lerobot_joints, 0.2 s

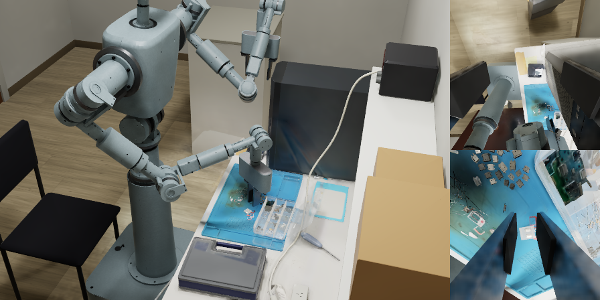R joints 137 -107 -123 -61 11 104 -17, 407 9 31, -1 0 -100, 82 -58 -1, 22. L joints 27 103 48 120 -103 138 -1, 267 484 313, -3 -2 -100, 100 -3 -3, 88. Camera 836 -1473 1315, -28 77 -56, 94 34 0
{"right_j1.pos": 137.1, "right_j2.pos": -106.9, "right_j3.pos": -122.7, "right_j4.pos": -60.9, "right_j5.pos": 10.7, "right_j6.pos": 104.0, "right_j7.pos": -17.2, "right_grip.pos": 25, "left_j1.pos": 26.7, "left_j2.pos": 103.1, "left_j3.pos": 48.3, "left_j4.pos": 119.5, "left_j5.pos": -103.5, "left_j6.pos": 138.4, "left_j7.pos": -0.8, "left_grip.pos": 100}

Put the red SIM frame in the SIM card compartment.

{"right_j1.pos": 137.8, "right_j2.pos": -106.1, "right_j3.pos": -124.2, "right_j4.pos": -59.0, "right_j5.pos": 12.1, "right_j6.pos": 101.8, "right_j7.pos": -16.6, "right_grip.pos": 25, "left_j1.pos": 26.7, "left_j2.pos": 103.1, "left_j3.pos": 48.3, "left_j4.pos": 119.5, "left_j5.pos": -103.5, "left_j6.pos": 138.4, "left_j7.pos": -0.8, "left_grip.pos": 100}
